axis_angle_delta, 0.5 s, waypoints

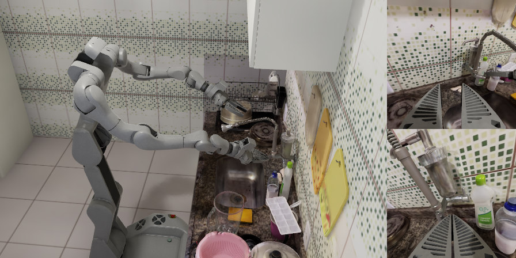R 816 9 202, 80 36 -48, 23 -92 -31, 0. L 687 263 317, 86 -28 -42, -31 -95 1, 46. Camera 614 -1548 1431, -9 82 -56, 99 11 0

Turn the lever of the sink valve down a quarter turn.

right position: 1.1 0.8 -0.3; rotation: -0.35 -0.91 0.21 1.2; gripper: 0.1
left position: 0.1 0.0 -0.1; gripper: 4.8
